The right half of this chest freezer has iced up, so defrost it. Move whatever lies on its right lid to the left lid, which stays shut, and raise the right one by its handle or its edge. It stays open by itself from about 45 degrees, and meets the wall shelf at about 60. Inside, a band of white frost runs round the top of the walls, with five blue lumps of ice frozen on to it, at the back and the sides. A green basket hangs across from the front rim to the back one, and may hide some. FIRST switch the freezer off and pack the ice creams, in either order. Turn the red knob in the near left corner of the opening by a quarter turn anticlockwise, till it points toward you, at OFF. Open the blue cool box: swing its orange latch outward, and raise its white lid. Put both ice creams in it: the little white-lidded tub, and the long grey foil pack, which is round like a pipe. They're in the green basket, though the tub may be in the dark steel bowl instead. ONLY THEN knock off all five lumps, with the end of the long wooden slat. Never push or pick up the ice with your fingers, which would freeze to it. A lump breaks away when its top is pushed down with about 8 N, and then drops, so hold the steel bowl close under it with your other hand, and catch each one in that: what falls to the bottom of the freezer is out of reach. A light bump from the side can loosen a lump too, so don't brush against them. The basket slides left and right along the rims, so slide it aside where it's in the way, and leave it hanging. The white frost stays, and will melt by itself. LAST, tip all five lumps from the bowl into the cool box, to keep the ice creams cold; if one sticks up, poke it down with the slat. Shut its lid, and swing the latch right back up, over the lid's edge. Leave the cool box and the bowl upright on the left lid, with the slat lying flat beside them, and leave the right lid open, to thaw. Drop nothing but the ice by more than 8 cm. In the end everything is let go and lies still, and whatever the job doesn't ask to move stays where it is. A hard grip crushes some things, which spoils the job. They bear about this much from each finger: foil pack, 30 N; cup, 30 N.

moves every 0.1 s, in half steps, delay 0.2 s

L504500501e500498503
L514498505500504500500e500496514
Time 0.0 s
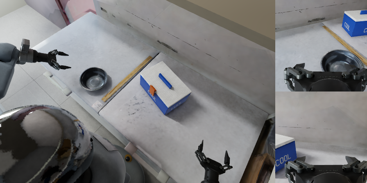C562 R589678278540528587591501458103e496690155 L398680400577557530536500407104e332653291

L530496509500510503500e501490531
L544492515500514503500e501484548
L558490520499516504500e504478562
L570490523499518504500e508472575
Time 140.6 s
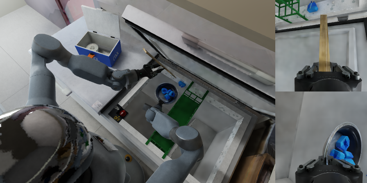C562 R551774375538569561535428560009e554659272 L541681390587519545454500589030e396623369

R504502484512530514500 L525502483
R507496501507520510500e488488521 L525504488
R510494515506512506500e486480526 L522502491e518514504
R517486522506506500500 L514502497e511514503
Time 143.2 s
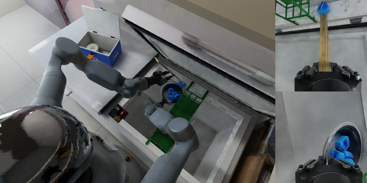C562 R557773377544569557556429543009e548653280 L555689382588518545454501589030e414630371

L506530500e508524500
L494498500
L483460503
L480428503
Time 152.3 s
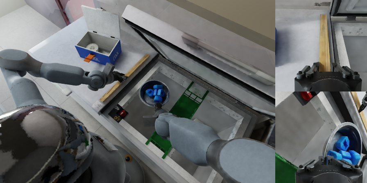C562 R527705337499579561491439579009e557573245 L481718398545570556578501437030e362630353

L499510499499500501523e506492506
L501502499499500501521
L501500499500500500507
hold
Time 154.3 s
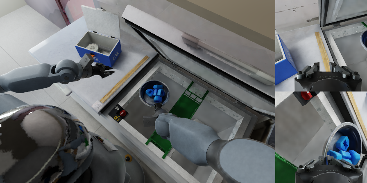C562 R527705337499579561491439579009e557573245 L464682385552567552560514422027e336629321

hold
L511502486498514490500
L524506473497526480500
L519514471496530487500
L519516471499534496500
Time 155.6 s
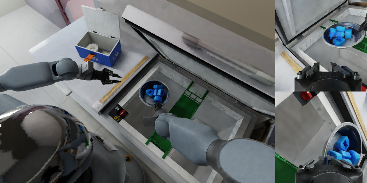C562 R527705337499579561491439579009e557573245 L478686368575563520503527404027e337626322

L526506475512532517500
L526506475510530518500
L526506475509530520500
L525504477509530522500
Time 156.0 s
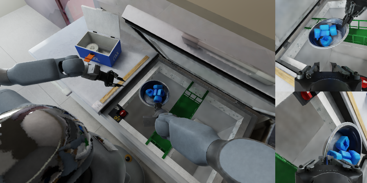C562 R527705337499579561491439579009e557573245 L483688361570571508476534409027e343627333

L526502478512532520500
L529502478513532515500
L528504477516530512500
L529502475520530511500
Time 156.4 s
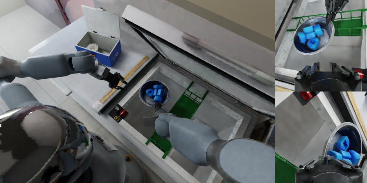C562 R527705337499579561491439579009e557573245 L488690354559580499451535420027e353629345

L529504473524530507500
L528504468527528504500e534484528
L525508466528526500500e526482519
L526504467532524495500
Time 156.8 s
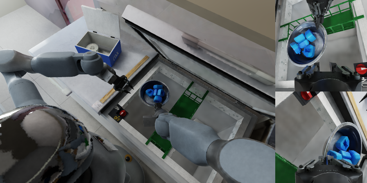C562 R527705337499579561491439579009e557573245 L494692350555584501434544439027e362629353

L514506474520514497500
L512504476517506497500
L515504484521502495500
L514508471518506495500
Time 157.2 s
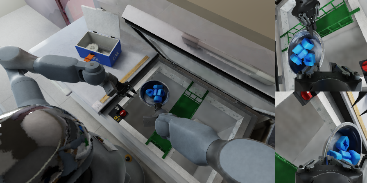C562 R527705337499579561491439579009e557573245 L498692347558581512431556455027e366627356

L508508480510504498500
L504506487506502500500
L503502494507496501500
L504502493510492501500e589252494
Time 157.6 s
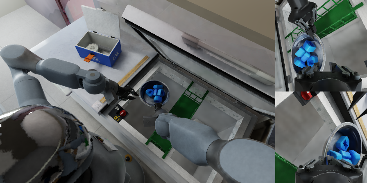C562 R527705337499579561491439579009e557573245 L500693343560578517431561462027e371623358

L507500493514488503500e637200479
L492500520523480505500e653204456
L475498551527472507500e647250434
L475496551526478505500e613338437
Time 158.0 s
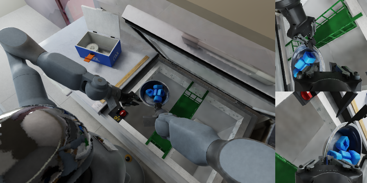C562 R527705337499579561491439579009e557573245 L505694334561577517432562462027e384600358

L489496523514492503500
hold
hold
hold
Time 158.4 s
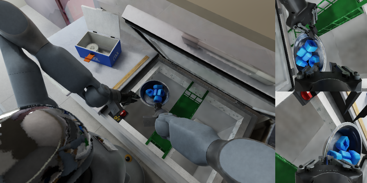C562 R527705337499579561491439579009e557573245 L502694340557576531434565462027e401576352

hold
L513520507
L524536512
L520530514e561486498
L519522512e561472483
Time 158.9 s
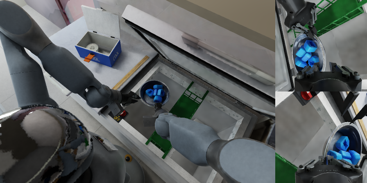C562 R527705337499579561491439579009e557573245 L504697341557576531434565462027e405576353

L516520518
L516520518
L509514511e542478482
L507510510e548468471
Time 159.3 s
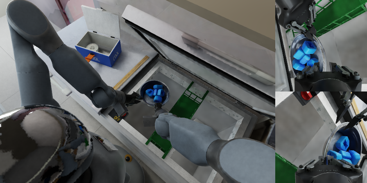C562 R527705337499579561491439579009e557573245 L508702343557576531434565462027e416573352

L507508515
L509508514
L507510510e542480477
L509510508e550474468
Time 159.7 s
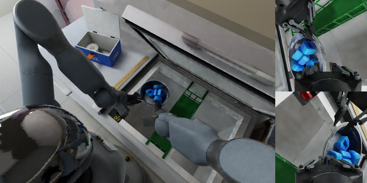C562 R527705337499579561491439579009e557573245 L509704344557576531434565462027e423570349

L507506515
L506504514
L503504508500500500474e515494490
L501502504500500500474e514492488
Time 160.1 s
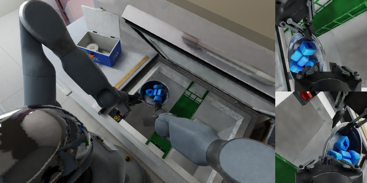C562 R527705337499579561491439579009e557573245 L510705344557576531434565462027e429568346

L500496508503498500484
L499498507503498500492
L499498507503500500492
L500498506500500500492
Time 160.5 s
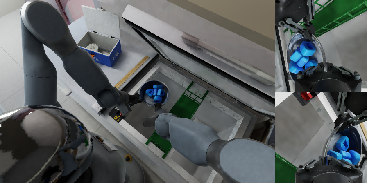C562 R526705337498579561491439579009e557573245 L511706344557576531434565462009e431568345

L500500506
L500500503
L500500503
hold
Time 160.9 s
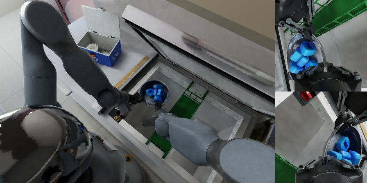C562 R526705337498579561491439578009e557573245 L511706344557576531434565462009e431568345

hold
R501500499499500501514
R501500499499500501511
R500500500500500500508
L504498496
L504498496
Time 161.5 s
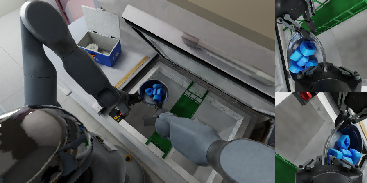C562 R527705337499579561491439579019e557573245 L510706345556576531434565462009e431568345

L503498497
L503498497
R498470473
R499440449
R502418435500500500537
